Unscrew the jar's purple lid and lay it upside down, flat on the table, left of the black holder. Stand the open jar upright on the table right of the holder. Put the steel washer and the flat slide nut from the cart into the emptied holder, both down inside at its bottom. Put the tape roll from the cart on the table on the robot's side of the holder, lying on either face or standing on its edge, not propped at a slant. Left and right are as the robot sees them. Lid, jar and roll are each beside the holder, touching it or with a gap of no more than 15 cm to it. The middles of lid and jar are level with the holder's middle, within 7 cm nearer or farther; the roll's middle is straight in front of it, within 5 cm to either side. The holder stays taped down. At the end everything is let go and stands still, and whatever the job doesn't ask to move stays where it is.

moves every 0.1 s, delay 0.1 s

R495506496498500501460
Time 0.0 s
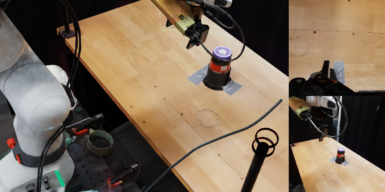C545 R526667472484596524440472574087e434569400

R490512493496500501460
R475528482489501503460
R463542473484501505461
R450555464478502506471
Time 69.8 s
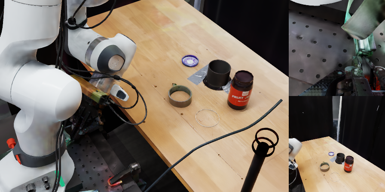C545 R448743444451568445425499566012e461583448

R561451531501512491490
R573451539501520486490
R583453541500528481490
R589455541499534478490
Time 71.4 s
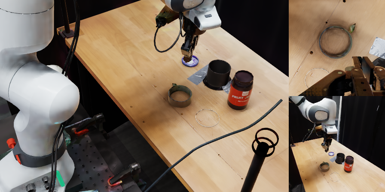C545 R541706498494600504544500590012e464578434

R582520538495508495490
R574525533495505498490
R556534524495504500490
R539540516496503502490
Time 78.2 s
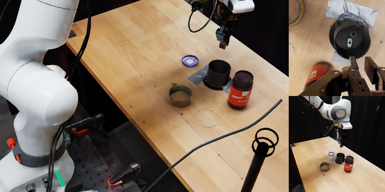C545 R570704512500600499553501585019e478593449

done
